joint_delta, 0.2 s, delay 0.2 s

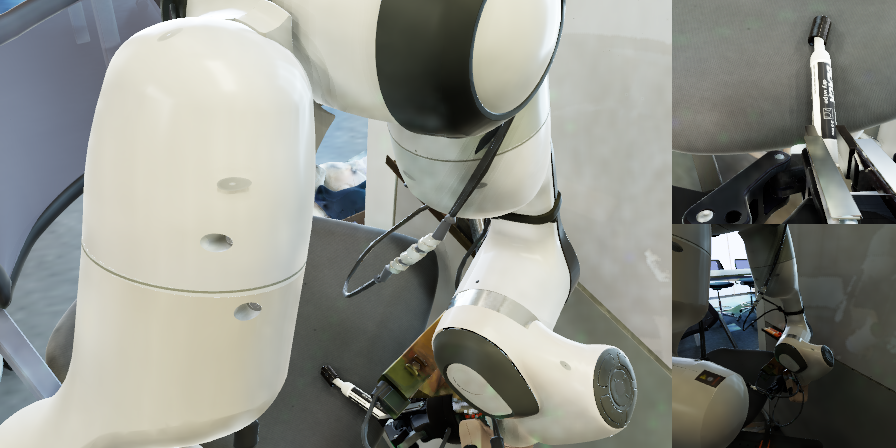R joints -5 21 -19 -148 77 131 14, 365 -48 -17, 21 61 -76, 94 -34 -1, 18. Camera -151 -167 765, 70 27 -66, 36 -93 0

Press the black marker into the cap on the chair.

R439586504559507388433482
